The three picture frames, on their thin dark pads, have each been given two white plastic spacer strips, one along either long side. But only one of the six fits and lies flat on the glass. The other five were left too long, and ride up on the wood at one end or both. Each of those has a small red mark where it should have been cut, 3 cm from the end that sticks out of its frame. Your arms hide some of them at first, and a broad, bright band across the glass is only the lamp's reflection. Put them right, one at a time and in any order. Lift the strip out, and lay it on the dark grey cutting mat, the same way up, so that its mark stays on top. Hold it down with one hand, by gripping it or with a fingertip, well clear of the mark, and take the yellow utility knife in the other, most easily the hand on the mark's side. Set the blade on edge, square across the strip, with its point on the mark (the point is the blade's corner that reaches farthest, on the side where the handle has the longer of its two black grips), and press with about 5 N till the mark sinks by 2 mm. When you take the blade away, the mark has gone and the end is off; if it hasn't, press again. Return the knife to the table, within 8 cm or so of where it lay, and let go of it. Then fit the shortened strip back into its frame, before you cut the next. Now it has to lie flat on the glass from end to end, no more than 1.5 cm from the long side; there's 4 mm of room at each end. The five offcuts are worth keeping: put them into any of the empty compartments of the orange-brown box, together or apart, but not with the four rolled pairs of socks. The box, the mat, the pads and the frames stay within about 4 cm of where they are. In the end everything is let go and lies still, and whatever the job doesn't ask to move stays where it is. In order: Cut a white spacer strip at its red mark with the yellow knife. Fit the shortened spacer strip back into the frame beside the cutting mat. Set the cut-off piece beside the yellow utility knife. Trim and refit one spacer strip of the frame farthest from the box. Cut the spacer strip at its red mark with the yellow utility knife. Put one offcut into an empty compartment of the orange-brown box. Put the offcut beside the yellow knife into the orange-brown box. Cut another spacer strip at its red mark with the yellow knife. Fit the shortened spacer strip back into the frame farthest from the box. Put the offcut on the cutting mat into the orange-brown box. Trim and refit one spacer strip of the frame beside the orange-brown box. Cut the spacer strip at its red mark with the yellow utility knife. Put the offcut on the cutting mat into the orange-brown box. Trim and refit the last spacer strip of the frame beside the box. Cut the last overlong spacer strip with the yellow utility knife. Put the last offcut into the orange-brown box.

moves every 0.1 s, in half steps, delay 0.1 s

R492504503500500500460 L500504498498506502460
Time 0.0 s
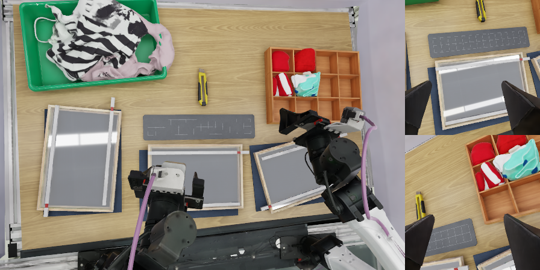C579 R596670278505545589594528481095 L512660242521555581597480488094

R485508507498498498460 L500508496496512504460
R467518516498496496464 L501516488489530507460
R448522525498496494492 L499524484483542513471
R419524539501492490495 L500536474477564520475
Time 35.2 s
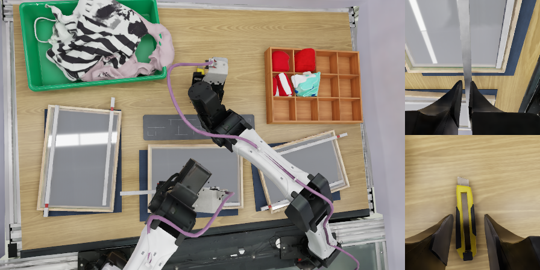C579 R539708307503556583600496499042 L510693225517598501502501400009

R492412505509500511500
R492412505509500511500
R491416507509500511500
R492436505507500509500
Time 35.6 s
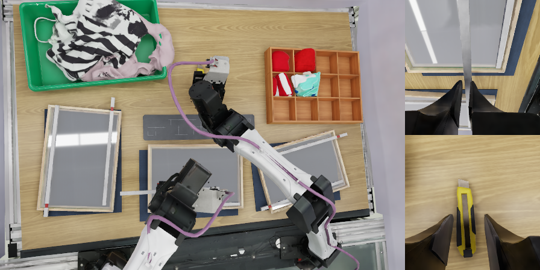C579 R539703308502555584600497499042 L510693225517598501502501400009

R496470502504500504500
R500508496
R502530494494500496500
R502532496494500496500
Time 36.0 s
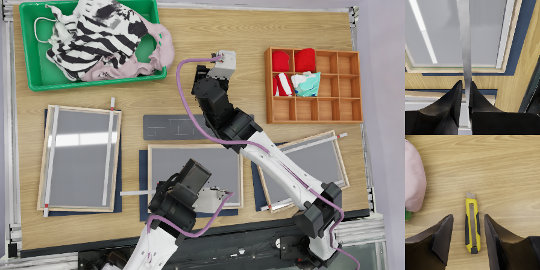C579 R537693309500551586600502499042 L510693225517598501502501400009

R502530496
R502528498
R502526498
R502526498
R502526498
R502524498
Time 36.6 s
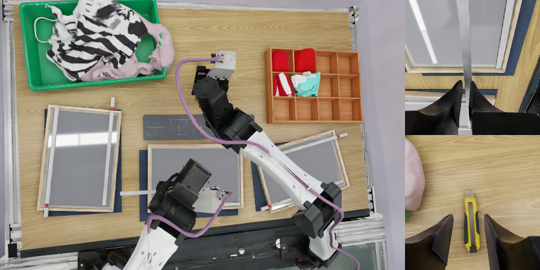C579 R538693308500552586600501499042 L510693225517598501502501400009

R502520500
R500510500
hold
R498494502
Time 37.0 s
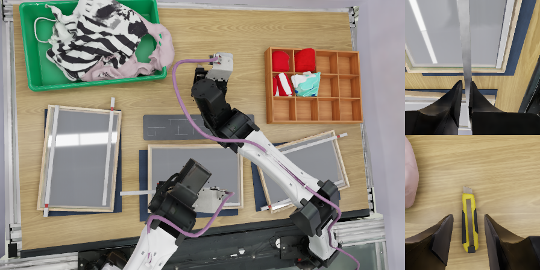C579 R538697308501553585600499499042 L510693225517598501502501400009

R498492504
R498492504
R498492502
R504492498500496500491 L504500506
R513492493496492496491 L507500513
R529490482489482485492 L518504527
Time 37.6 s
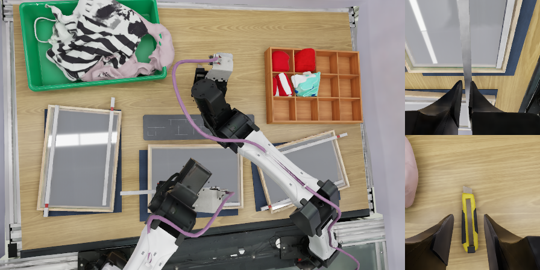C579 R538698308501554584600499499037 L510693226517598501502501400009

R544478473483472479500 L525506538
R565460460476458468500 L538508557
R583440452469446462500 L546508567
R600432449463434457500 L555510580
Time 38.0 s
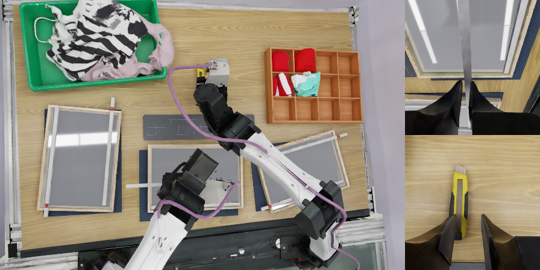C579 R543703302498563578598487513033 L514694231516599500502500400009

R606440443457424455500 L558510586
R605460435453412457500 L555516582
R601474431449406458500 L549520576
R593480434448400468500 L534526556
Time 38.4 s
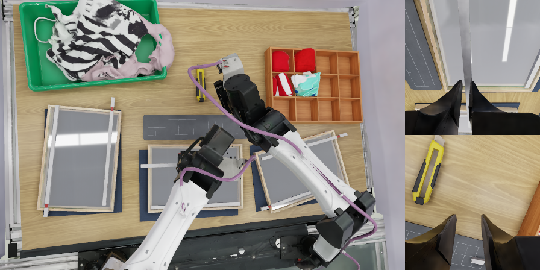C579 R557695297489576564586475545033 L524696244516599500502500400009

R588476442449398476500 L527530544
R575462459456398493500 L516530527
R566454474462400503500 L511530519
R557466482465410510500 L505522514
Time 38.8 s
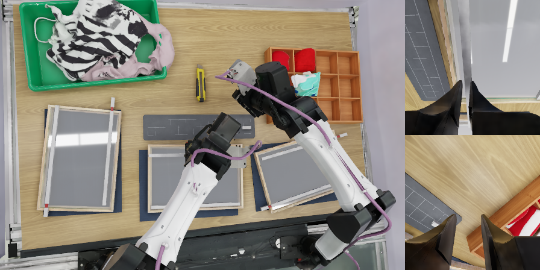C579 R571694293479590539556479580033 L528701250516599499502499400009

R551492481465416512500 L501518510
R542518475465432512500 L500516506
R534524470469444512500 L498514502
R522522469477460512500 L494514498
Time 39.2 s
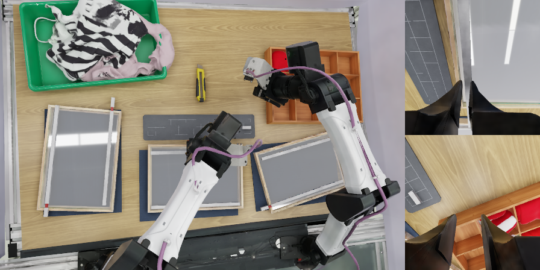C579 R580691297467592520528489595033 L529702252517598501502501400009

R512514473483472511500 L494514498
R502508476487482511500 L494514496
R497508480489488509500 L494514496
R497508482489492509500 L494514496
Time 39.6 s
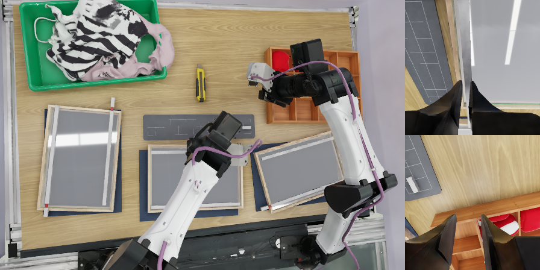C579 R582694296463592511516494598033 L529702252518598502502501400009

R499504482491494507500 L492512493
R501504482489496507500 L494510496
R501504482489496507500 L496504498
R501502484491496507500
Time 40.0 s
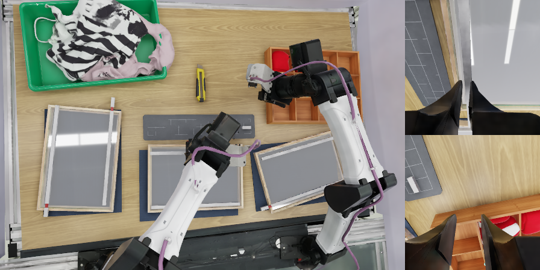C579 R582695295463592510515495599033 L529703251517599501502500400009

R501502486491496507500
R503502488494498506500
R501502490494498502500
R498502494
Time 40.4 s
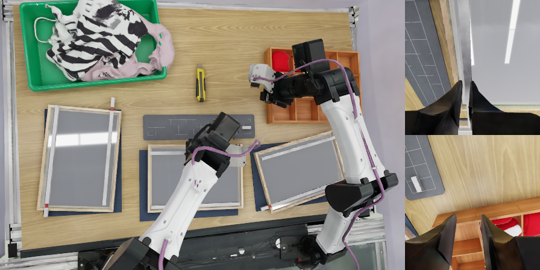C579 R582694294459591508514497599033 L529703251517599501501500400009

R498502496
hold
R498492506
R498490506
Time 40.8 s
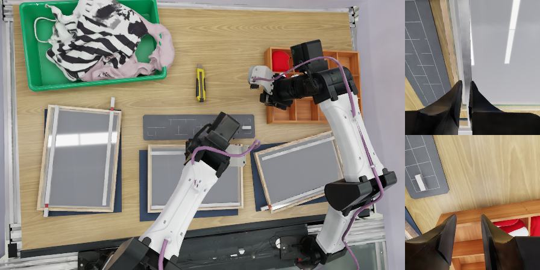C579 R583696293460591505513501599033 L528703251517599501502500400009

R498492506
R498494504
R500494504
R500496504
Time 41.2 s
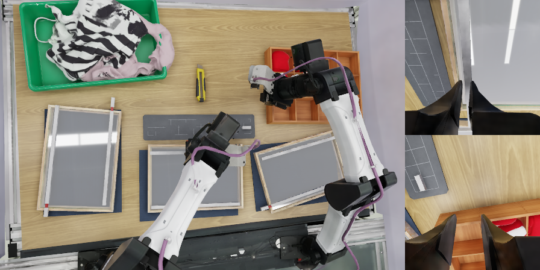C579 R582695293460591505513500599033 L528703251517599501502500400009

R500496502
R500496502
hold
R502498502
R502498500
hold
L500506500
L500512502
L500512500
L500516500
L500520502
L500522502
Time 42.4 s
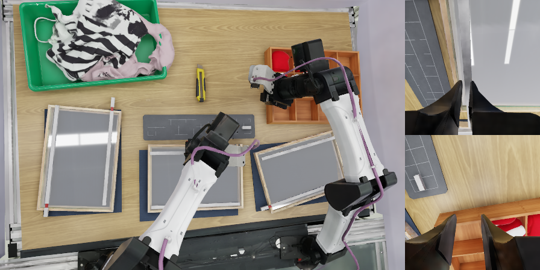C579 R583695294460591506513500599033 L528704251517599501502500400009

L500522502
L502518502
L502514502
L504510502
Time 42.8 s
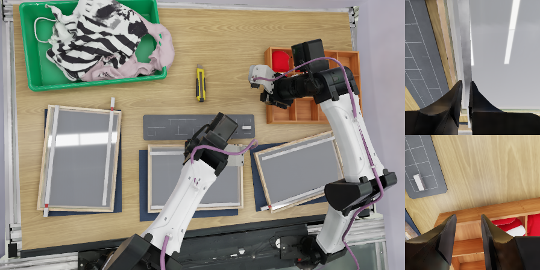C579 R583695294460591506514500599033 L528706251517599501502500400009

L510508501
L514508499
R500496500 L514506499
R500496502 L518502501
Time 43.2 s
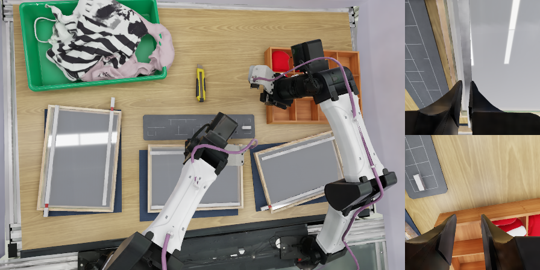C579 R583696293460591506514500599033 L528707252517599500502500400009

R500496500 L522498503
R500496500 L522496503
R500496500 L522494505
R500496500 L518494507
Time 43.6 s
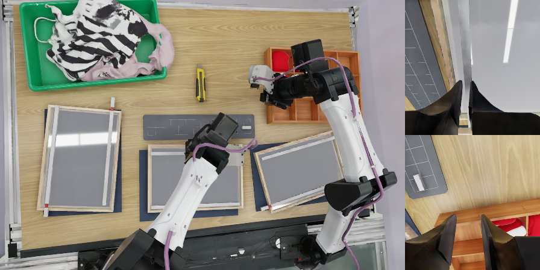C579 R583696293460591506514500599033 L529709251516599499501499400009

R500496500 L517496509504500496492
R500496500 L515498509505500492492
R500496500 L515500509503500490492
L513504509503500490492
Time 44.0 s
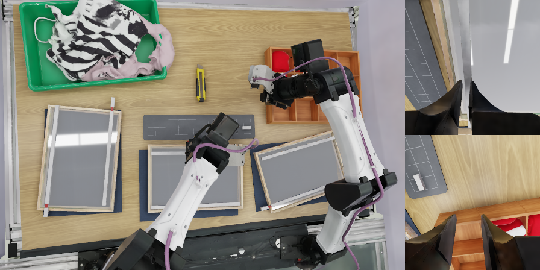C579 R583695293460591506514500599033 L530709251517599500501499400009

L512506503503500490492
L506508504501500492492
L506508506503500490492
L503502512503500490492
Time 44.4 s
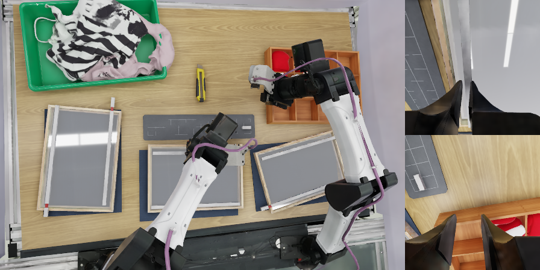C579 R583695294460591506514499599033 L530710251520598499501499400009

L501504514503500490492
L501502512503502492492
L501502510502502494492
L502504504
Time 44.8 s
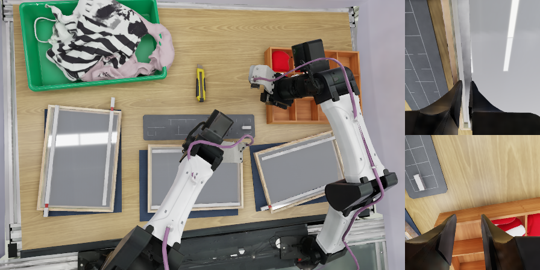C579 R583695294460591506514499599033 L530711253523597500502499400009

L502504502
L500504502
hold
hold
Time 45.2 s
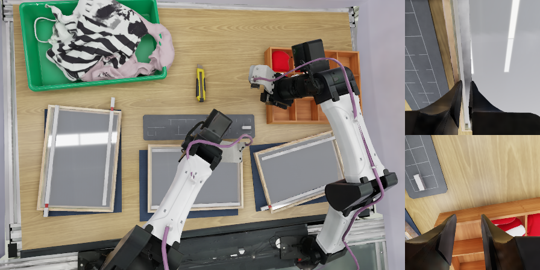C579 R583695294460591506514499599033 L530711254524597500502499400009

hold
hold
hold
hold
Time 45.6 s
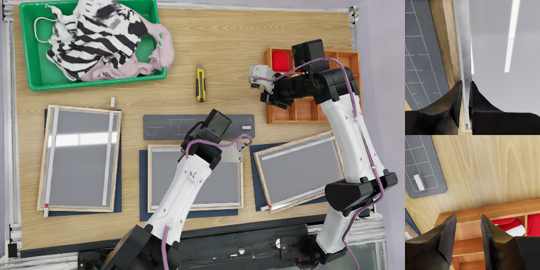C579 R583695294460591506514499599033 L530711254524597500501500400009

hold
hold
L500500500500500500514
L500500498500500500507
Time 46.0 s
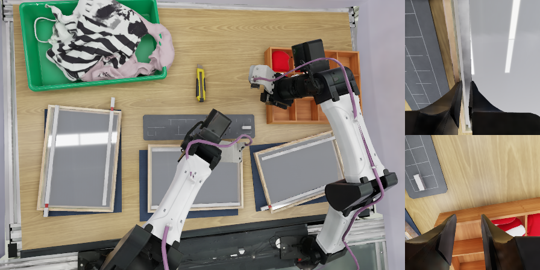C579 R583695294460591506514499599033 L530711254525597500501500400009

L500500500500500500506
L500498506
L500498504
L500498504
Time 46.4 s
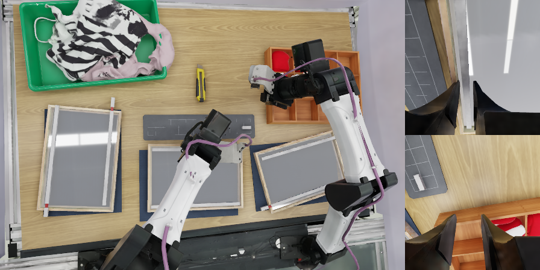C579 R583695294460591506514499599033 L530712253525597499501499400016

L500498504
L500498504
L500498504
L500498504
L500498504
L500498504
L500498504
L500498504
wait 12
L502496502
L502492502
L502484504
L502476504
R498502496 L500458504500498498500
R497502492 L498446502
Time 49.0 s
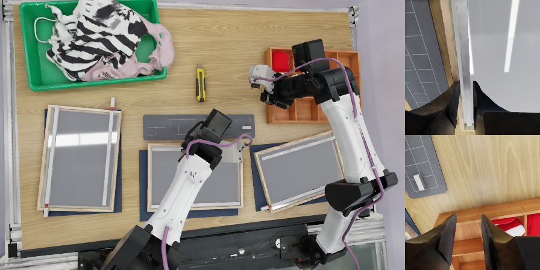C579 R583695294460591506514499599033 L530710254524597500501499400016

R489504479500496500500 L484436497500488496500
R484508467500492500500 L469432490498478496500
R471504448502488502500 L440438474494460496500
R456498437506482502500 L422446467492444495500
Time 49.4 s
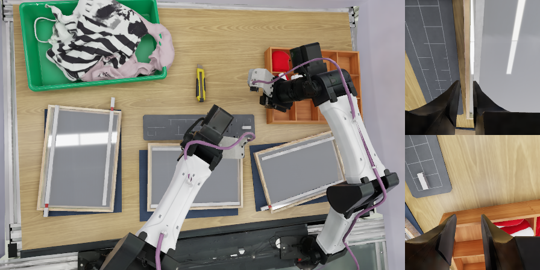C579 R583698290461592503513502599033 L529703257525597506506504400016

R445502428508480505500 L401468457490426495511
R441506428510478505500 L385490448486416495511
R448518438510480505500 L381504448486408495509
R455526449508484505500 L385506456490402493500
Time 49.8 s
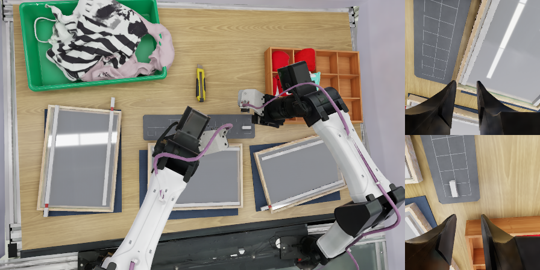C579 R576699278461592499504503600033 L513697255523596514539504408026

R468528468508488505500 L390506462495402492500
R475528478508492503500 L390506464497402490500
R485522491508494503500 L390506464499402490500
R488514497506496502500 L390506464499402490500
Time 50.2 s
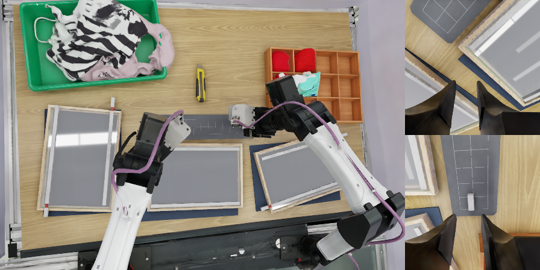C579 R572703271460592498499502600033 L494697251515596524577504437026

R492506499506498502500 L394510463499412492500
R494502498 L398514463497420492500
R494502496 L414524466497438492500
R496502494 L428530467497452492500
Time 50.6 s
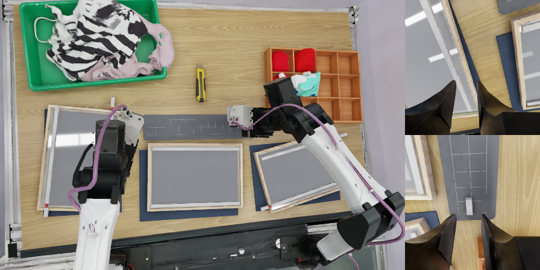C579 R572704272459591499498500600033 L475697248504595530597503476026

R497502492 L456534473496472494500
R497500492 L476534476496484494500
R496498494 L493530483498494494500
L503528484498496494500
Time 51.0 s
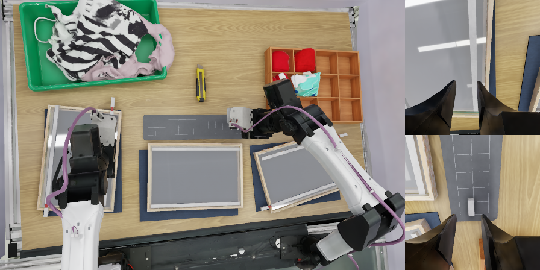C579 R571705271459591500498500600033 L466700246499595530600503493026

L507522484496498494500
L509518485496500494500
L509516483496500494500
L509516481494500494500
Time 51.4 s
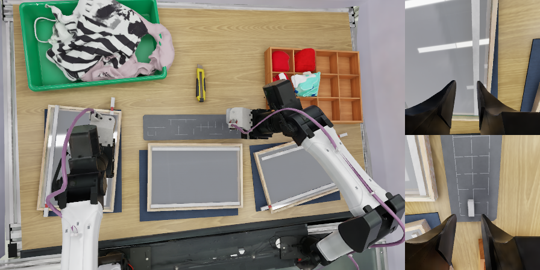C579 R571704271459591500497499600033 L466701246499595532600503493026

L509516479494500494500
L509512483494500494500
L509506489496500494500
L508500495
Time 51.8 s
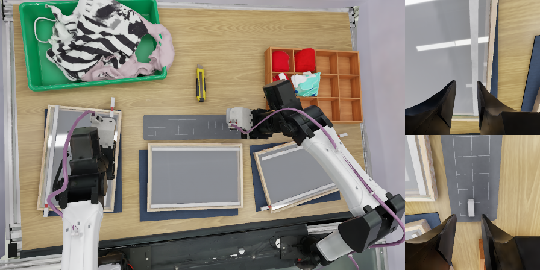C579 R571704271459591500497499600033 L466703245500595530600502493026

L506500496
L504500496
L502500496
L500500496
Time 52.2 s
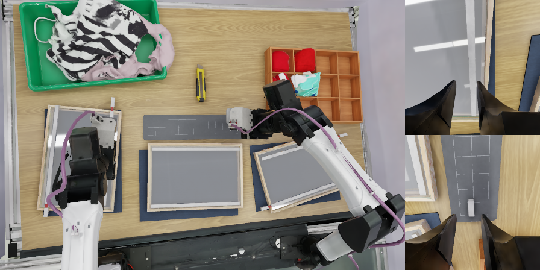C579 R571704271459591500497499600033 L467703245502595530600500493026

L500500496
hold
hold
hold
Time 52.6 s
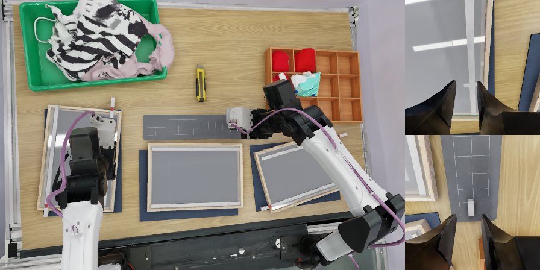C579 R571704271459591500497499600033 L467703244502596529600500493026

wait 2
R504512500
R508522501
R508522503
R506522506502498500500
R501520510
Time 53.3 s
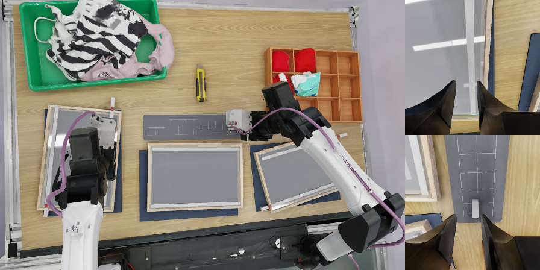C579 R572706270460592499497500600033 L467703244502596529600500493026

R501524510
R503524510
R501526510
R501528510
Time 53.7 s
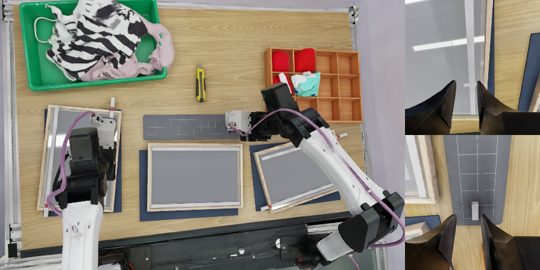C579 R572708270460591499497500600033 L467703244502596529600500493026

R503528510
R503524510
R503522508
R503520508
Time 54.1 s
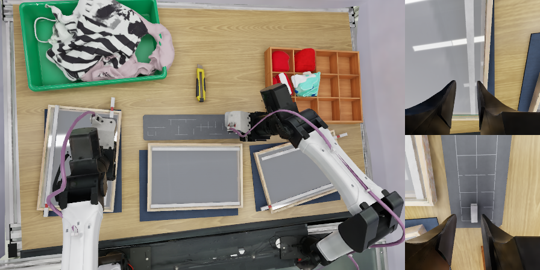C579 R572709270459591500496498600033 L467703244502596529600500493026

R504520506
R504518506
R504520506
R504518506
R504518504
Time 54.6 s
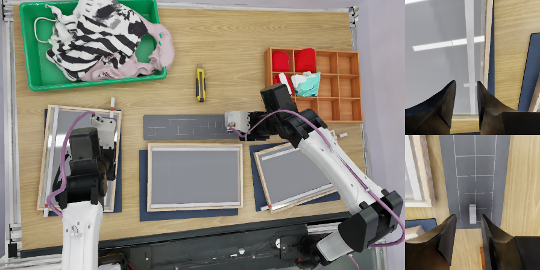C579 R571710271459591500496498600033 L467703244502596529600500493026

R504510502
hold
hold
hold
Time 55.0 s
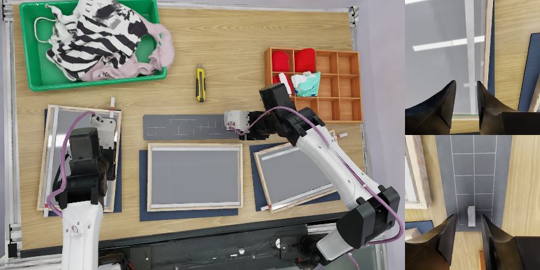C579 R572712271460591499496499600033 L467703244502596529600500494026

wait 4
R500498500500500502467
R500498500500500502467
R498498500500500502479
R500498504500500500489
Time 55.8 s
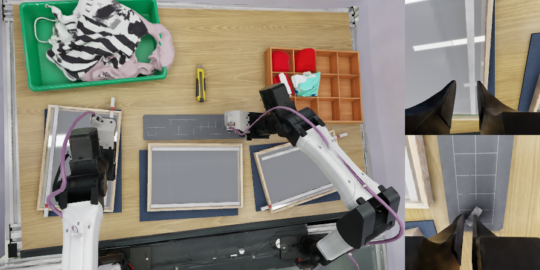C579 R572712271459591499496500600012 L467703244502596529600500494026

R500498504500500500489
R500498502500500500489
hold
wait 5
R498494500
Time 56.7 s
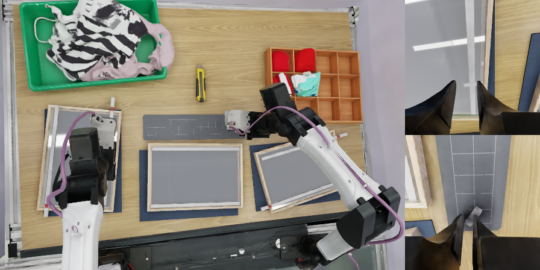C579 R572712271459591499496499600013 L467703244502596529600500494026

R500490500
R502474500500502500490
R506462498498504500490
R520442499498518502490
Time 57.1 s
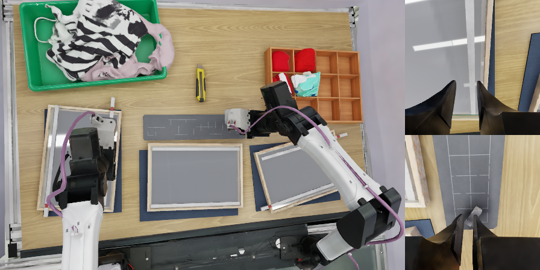C579 R572710272459591500496498600013 L467703244502596529600500494026

R532424504498530502490
R551418510500552504490
R563406516502568506490
R577416523504586506490
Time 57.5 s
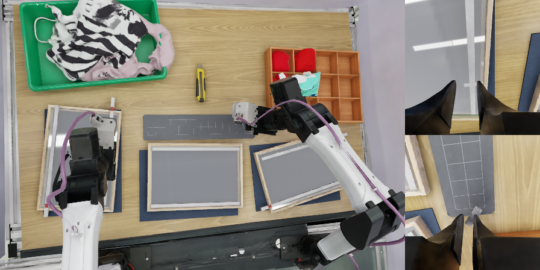C579 R576704274459591504509500600013 L467703244502596529600500494026

R589436524504598506490
R595466523502606506490
R592484526502610506490
R590486534508612507490
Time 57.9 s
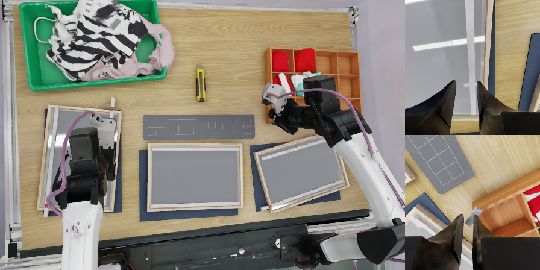C579 R590696277462590521550500587013 L467703244502596529600500494026

R589482542512612507490
R593474544516612505490
R597468547518610505490
R593474546518598503490
